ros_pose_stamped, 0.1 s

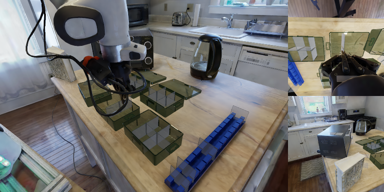R 358 -250 71, 7 3 -100, 31 95 5, 2. Camera 9 -560 384, 71 45 -54, 52 -85 -4
pose: {position: {x: 0.3578, y: -0.2501, z: 0.0709}, orientation: {x: 0.159, y: 0.987, z: 0.019, w: 0.032}}
gripper: {position: 0.0020}

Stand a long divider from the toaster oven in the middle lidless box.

pose: {position: {x: 0.3571, y: -0.2509, z: 0.0641}, orientation: {x: 0.159, y: 0.987, z: 0.018, w: 0.032}}
gripper: {position: 0.0002}
